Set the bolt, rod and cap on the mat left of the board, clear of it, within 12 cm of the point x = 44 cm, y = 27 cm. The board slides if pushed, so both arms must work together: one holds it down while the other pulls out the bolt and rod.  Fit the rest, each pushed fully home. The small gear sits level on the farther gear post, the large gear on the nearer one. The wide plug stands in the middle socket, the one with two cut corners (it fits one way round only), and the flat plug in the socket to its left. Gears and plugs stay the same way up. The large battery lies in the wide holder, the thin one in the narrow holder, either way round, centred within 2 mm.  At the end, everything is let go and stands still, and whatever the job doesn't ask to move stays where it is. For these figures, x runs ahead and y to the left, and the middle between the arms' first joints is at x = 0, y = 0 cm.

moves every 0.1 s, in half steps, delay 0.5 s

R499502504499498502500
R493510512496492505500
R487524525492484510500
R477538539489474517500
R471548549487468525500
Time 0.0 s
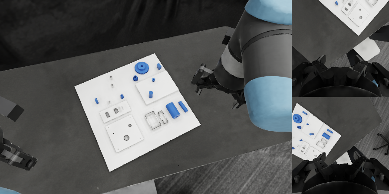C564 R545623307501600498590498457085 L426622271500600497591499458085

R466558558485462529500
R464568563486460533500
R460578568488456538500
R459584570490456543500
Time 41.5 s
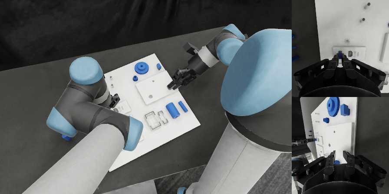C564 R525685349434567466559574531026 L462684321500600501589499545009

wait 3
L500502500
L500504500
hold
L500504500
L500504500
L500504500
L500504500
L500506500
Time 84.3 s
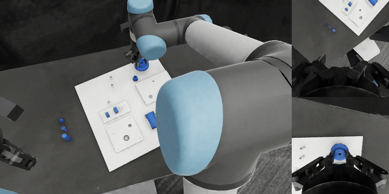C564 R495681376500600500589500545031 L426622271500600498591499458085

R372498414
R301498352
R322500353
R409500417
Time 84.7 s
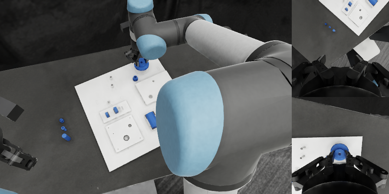C564 R495680376500600500589500545031 L426622271500600498591499458085

R477502476
hold
hold
hold
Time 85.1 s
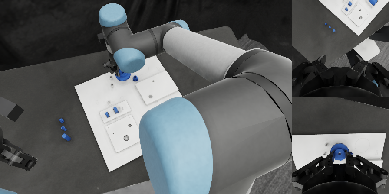C564 R467680356500600501589500545031 L426622271500600498591499458085

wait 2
R501506498
R501516496
R501520496
R501516498
R501508498
R501506498
R501506498
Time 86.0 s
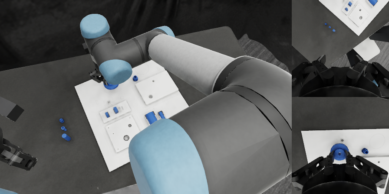C564 R464680353500600501589500545031 L426622271500600498591499458085

R500504500
R500504500
hold
hold
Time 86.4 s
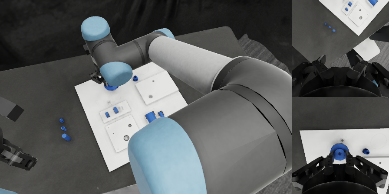C564 R464682353500600501589500545031 L426622271500600498591499458085

hold
R500502500
R500504500
R500506500
R500506500
R500506500
R501506498
R501506498
R501506498
R500506500
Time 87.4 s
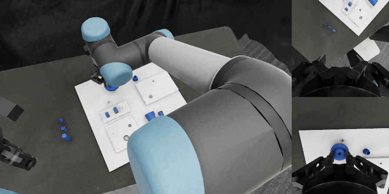C564 R464683353500600501589500545031 L426622271500600498591499458085

R501504498
hold
hold
hold
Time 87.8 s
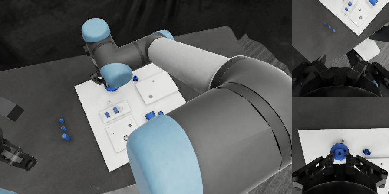C564 R464683353500600501589500545031 L426622271500600498591499458085

hold
hold
R500504500
R499510502
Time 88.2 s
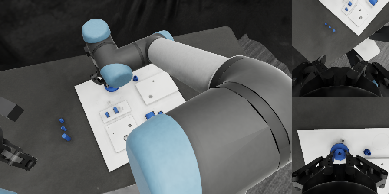C564 R464684353500600501589500545031 L426622271500600498591499458085

R499514502
R500514500
R501514498
R501512498
R500510500
R502506501
R502506501
R500504500500500500514
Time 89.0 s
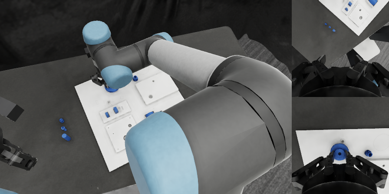C564 R464686353500600501589500545031 L426622271500600498591499458085

R500502500500500500512
R500502500500500500512
R502502501500500500506
R502490501
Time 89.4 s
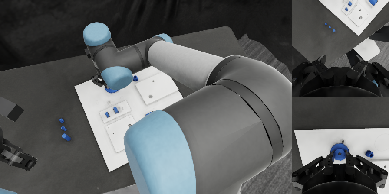C564 R464687353500600501589500545031 L426622271500600498591499458085

R502478501
R500470500
R499478502
R499486504
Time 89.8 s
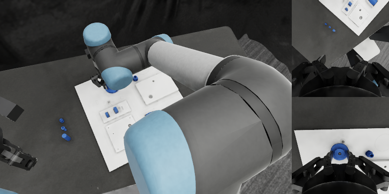C564 R464687353500600501589500546043 L426622271500600498591499458085

R499492504
R499492504
R499492504
R499492504
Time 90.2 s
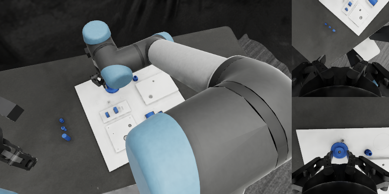C564 R464684353500600500589500546043 L426622271500600498591499458085

R499494502
R499496502
hold
hold
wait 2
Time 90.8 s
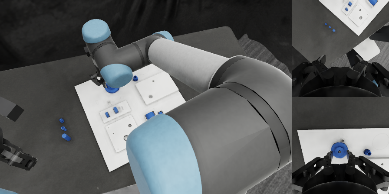C564 R464684353500600501589500546043 L426622271500600498591499458085

R549494522
R642486561
R676484571
R614490542
R533498510
hold
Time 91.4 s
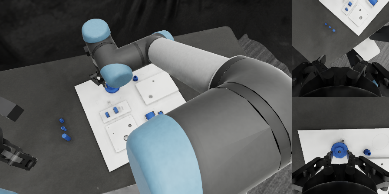C564 R466683354500600501589500546043 L426622271500600498591499458085

hold
hold
R501514498
R501538498
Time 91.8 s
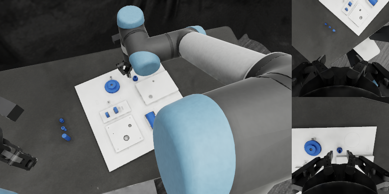C564 R488681363500600501589500545043 L426622271500600498591499458085

R501548498
R501534498
R501514498
R501506498
R501506498
R501504498
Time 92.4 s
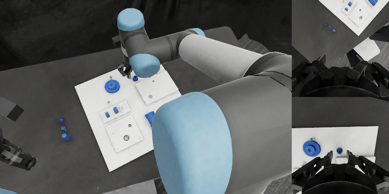C564 R488685363500600501589500546043 L426622271500600498591499458085

R501504498
hold
hold
hold
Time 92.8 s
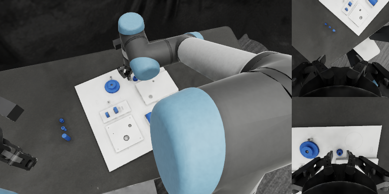C564 R488687363500600501589500546043 L426622271500600498591499458085

R500500500498500499460
R500500500498500499460
R500500500498500499460
R499500502500500500474
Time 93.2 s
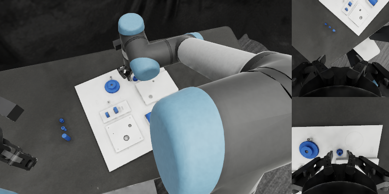C564 R488687363500600501589500546043 L426622271500600498591499458085

R500500500500500500486
R500500500500500500486
R500500500500500500486
R500490500
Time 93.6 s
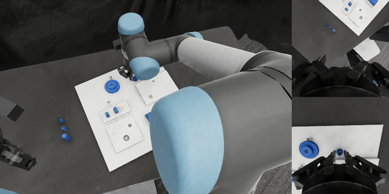C564 R488687363500600500589500546014 L426622271500600498591499458085

R500476500
R500468500
R499476502
R499486504
R499492504
R499492502
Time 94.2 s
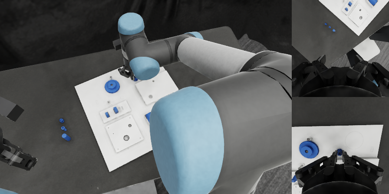C564 R488686362500600500589500546014 L426622271500600498591499458085

R499494502
R499494502
R499496502
hold
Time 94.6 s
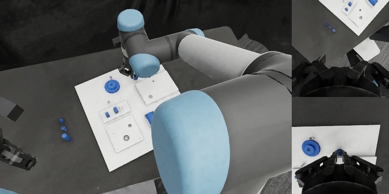C564 R488684363500600500589500546014 L426622271500600498591499458085

hold
R447490504500492500490
R349478506502476501490
R308478500502470501490
R374490494502482501490
R462502492
R500506496
R499506497
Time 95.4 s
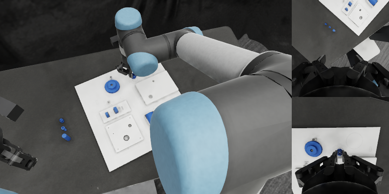C564 R478681364500600500586500550014 L426622271500600498591499458085

R499506497
R499506497
R501504498
R501504498
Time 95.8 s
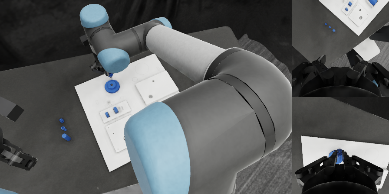C564 R462679363499600502582500557014 L426622271500600498591499458085

hold
hold
hold
hold
R501506498
R501514498
R501516498
R500510500
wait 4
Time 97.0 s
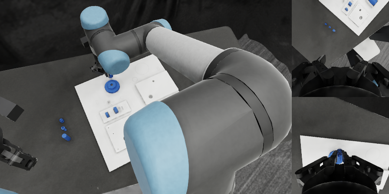C564 R462682363499600501582500557014 L426622271500600498591499458085

R500502500
R500504500
R500504500
R500506500
R501504498
R501506498
R501504498
R500506500
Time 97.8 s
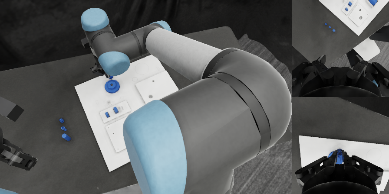C564 R462682363499600501582500557014 L426622271500600498591499458085

R500504500
hold
hold
hold
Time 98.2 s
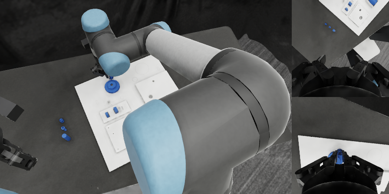C564 R462683363499600501582500557014 L426622271500600498591499458085

hold
hold
hold
R500506500
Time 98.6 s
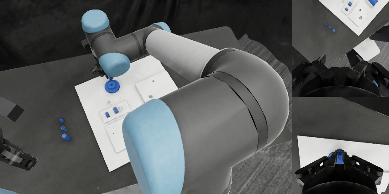C564 R462684363499600501582500557014 L426622271500600498591499458085

R500510500
R500516500
R500516500
R500514500
R500510500
R500506500
hold
R501502498498500499514
R501502498498500499512
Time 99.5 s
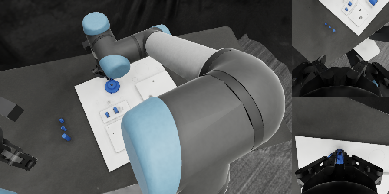C564 R462687363499600501582500557014 L426622271500600498591499458085

R501502498498500499512
hold
R500488500500500500540
R500474500500500500540
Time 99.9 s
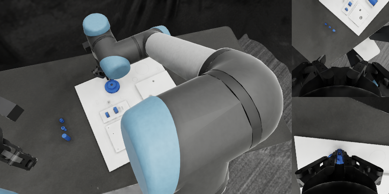C564 R462687363499600501582500557014 L426622271500600498591499458085

R499464502502500501540
R499460504502500501540
R499458504502500501534
R497468503500500500523
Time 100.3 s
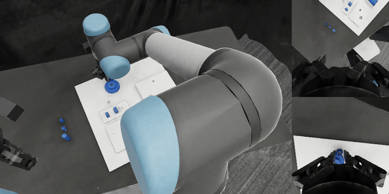C564 R463687362500600500582500557028 L426622271500600498591499458085

R497478503502500501512
R499488504
R499490504
R499490504
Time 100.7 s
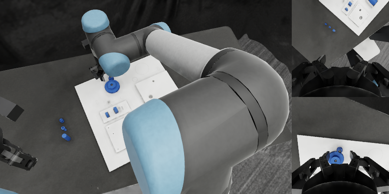C564 R463683362500600500582500557073 L426622271500600498591499458085

R499490502
R499492502
R499494502
hold
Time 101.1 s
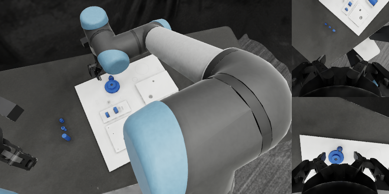C564 R462681362500600501582500557085 L426622271500600498591499458085

hold
hold
R509488493
R533460474500504500500
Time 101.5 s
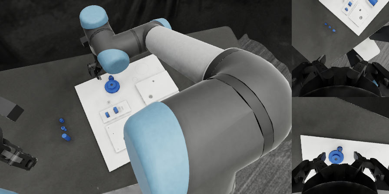C564 R462680363500600501582500557085 L426622271500600498591499458085

R565426445500508500500
R591402416498512499500
R605398394498512499500
R609408383498514499500
R600426384500512500500
R582448400500510500500
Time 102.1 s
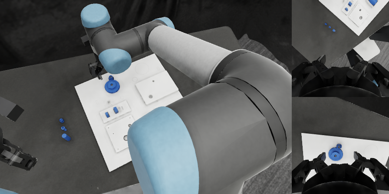C564 R467673358500600501583500555085 L426622271500600498591499458085

R552472434500506500500
R524492470
R505502491
R501504498
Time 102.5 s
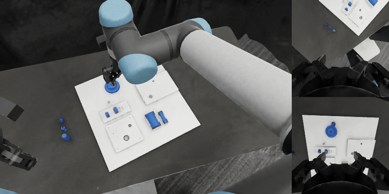C564 R487656338500600501588500548085 L426622271500600498591499458085

R503504499
R503504499
R501504498
R501504498
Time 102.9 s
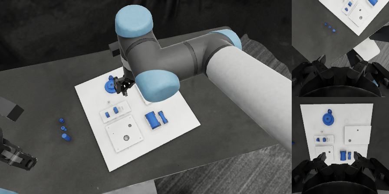C564 R493652330500600501589500546085 L426622271500600498591499458085

hold
hold
hold
hold
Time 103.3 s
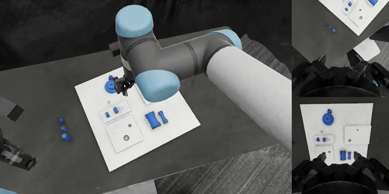C564 R493652330500600501589500546085 L426622271500600498591499458085

hold
hold
hold
hold
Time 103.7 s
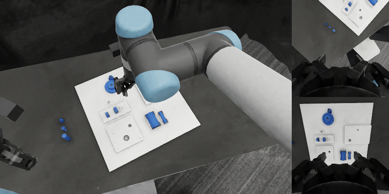C564 R493652330500600501589500546085 L426622271500600498591499458085

hold
hold
hold
hold
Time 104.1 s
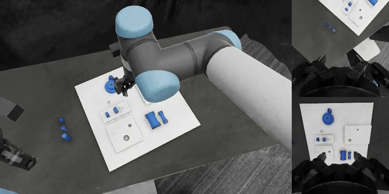C564 R493652329500600501589500546085 L426622271500600498591499458085

done
